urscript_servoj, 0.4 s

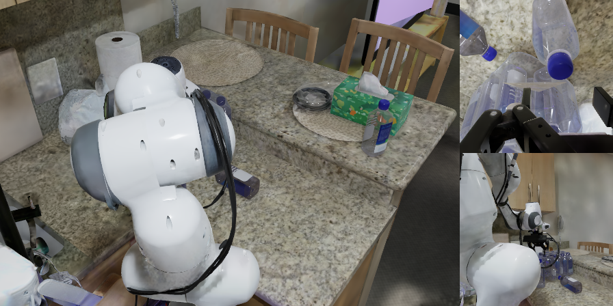R joints 21 -22 17 -151 13 155 -8, 406 301 219, 34 25 -91, -59 80 0, 66. Camera -437 -295 984, 70 34 -62, 44 -90 0
servoj([0.3583, -0.3887, 0.2955, -2.6332, 0.2310, 2.7097, -0.1460])
rq_move(65)

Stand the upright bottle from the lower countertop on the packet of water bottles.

servoj([0.3579, -0.3591, 0.3081, -2.6538, 0.2319, 2.7605, -0.1393])
rq_move(63)
